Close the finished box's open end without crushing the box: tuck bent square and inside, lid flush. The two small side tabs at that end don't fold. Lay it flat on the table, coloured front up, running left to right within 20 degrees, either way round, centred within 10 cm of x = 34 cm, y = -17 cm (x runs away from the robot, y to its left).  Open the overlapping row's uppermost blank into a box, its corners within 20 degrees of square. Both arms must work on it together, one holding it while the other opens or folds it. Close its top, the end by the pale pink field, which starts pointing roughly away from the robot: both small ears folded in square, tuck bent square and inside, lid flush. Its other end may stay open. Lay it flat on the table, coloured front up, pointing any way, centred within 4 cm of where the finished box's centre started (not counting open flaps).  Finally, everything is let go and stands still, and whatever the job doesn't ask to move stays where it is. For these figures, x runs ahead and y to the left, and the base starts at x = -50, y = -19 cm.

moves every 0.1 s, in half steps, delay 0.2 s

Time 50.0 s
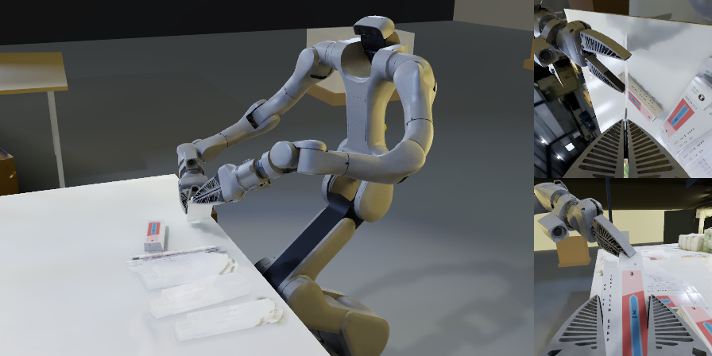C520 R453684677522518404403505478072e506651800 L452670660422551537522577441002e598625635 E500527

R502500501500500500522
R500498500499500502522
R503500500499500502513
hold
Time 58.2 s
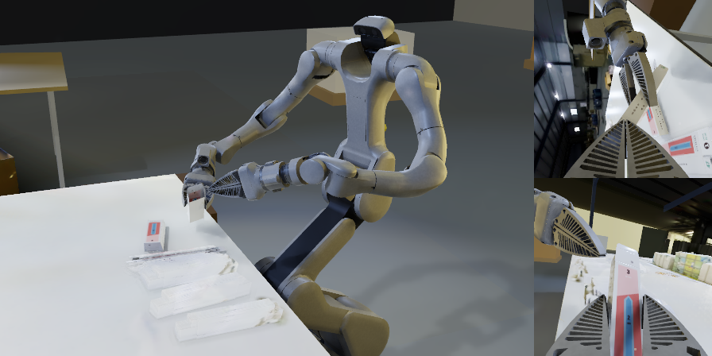C520 R450678670501512401401484497054e513653810 L463662664414533539529595485000e616639644 E500527

L463504483499502502500
L461500482
L471496486
L477506498
L478514506
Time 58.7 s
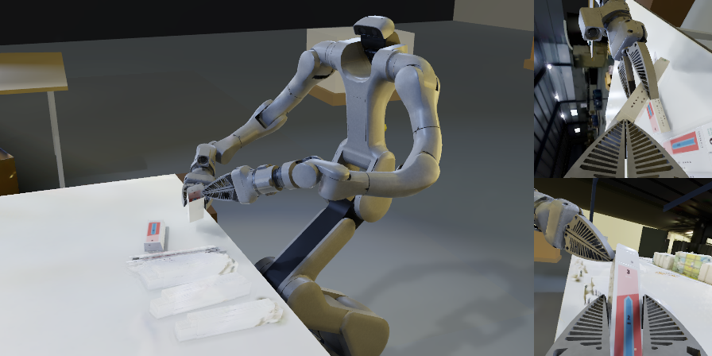C520 R450678670501512401401484498054e513653810 L458664662414532540529595485000e611638643 E500527

L485508507
L493502502
L489482477
L480468456
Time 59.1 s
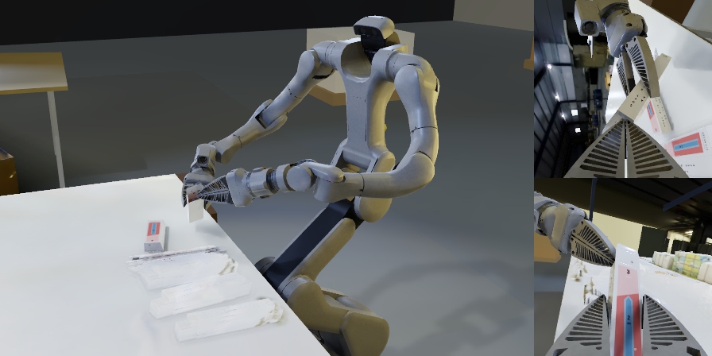C520 R450678670500512401401484498054e513653810 L454666662414532540528595485000e607637642 E500527

L456476455
L439496465
L440500476
L461502496
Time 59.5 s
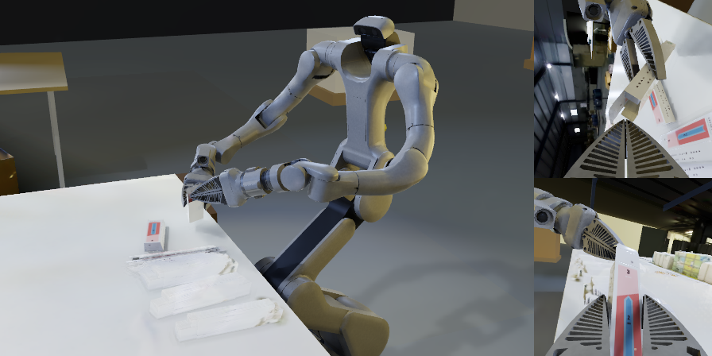C520 R450678670500512401401484498054e513653810 L449664655414533540529594485000e601633640 E500527

L475514514
L501512518
L522498514
L529496511
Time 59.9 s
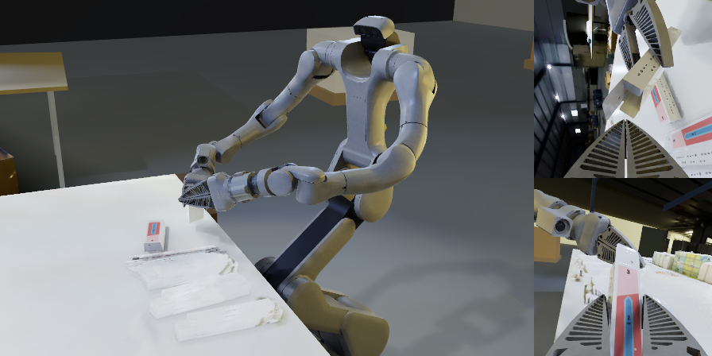C520 R450678670500512401401484498054e513653810 L443666656414532540528595484000e594631640 E500527

L528500513
L523506516
L519512521
L511510515
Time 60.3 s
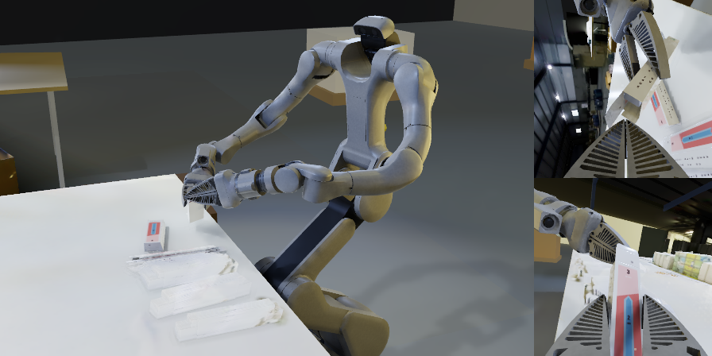C520 R450678670501512401401484498054e513653810 L447665658414532540528595484000e599634641 E500527

L504506505
L523478489
L542456479
L535462483488502493526
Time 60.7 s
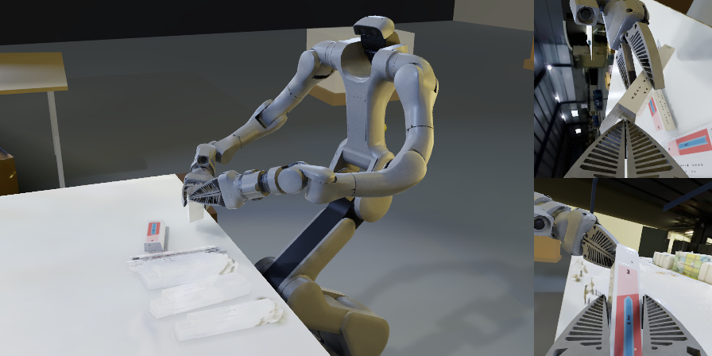C520 R450678670501512401401484497054e513653810 L450666660414532540528595484000e602635641 E500527

L519478491475506490526
L508468493471506489518
L508462493470506490500
L505460494470508490500
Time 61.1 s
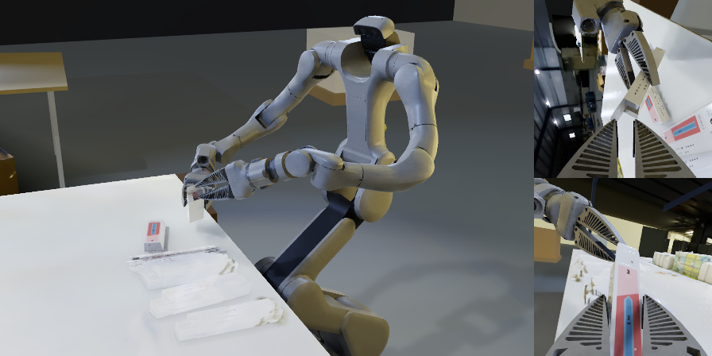C520 R450678670501512401401484497054e513653810 L456661658417541538533591473024e606632638 E500527

L505464494471508489500e478450472
L505460494470506490500
L505458489470506490500
L501470496484504495500
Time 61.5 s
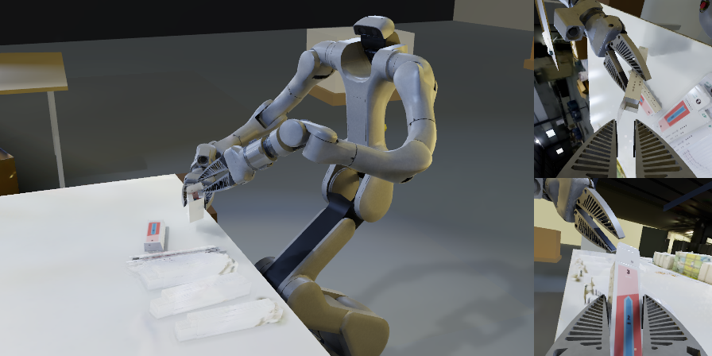C520 R450678670501512401401484497054e513653810 L458657657423556532538579453025e603625634 E500527

L497480498
L500494503
L500496503
hold
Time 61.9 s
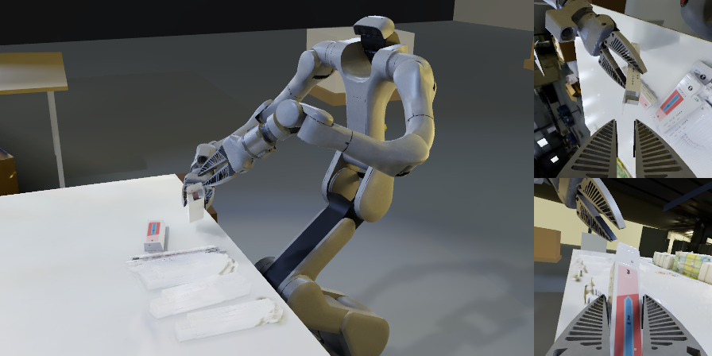C520 R450678670501512401401484498054e513653810 L459652655426561527540573444025e600620632 E500527

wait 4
L485510507
L469522512498500499500
L459526512
L461520513
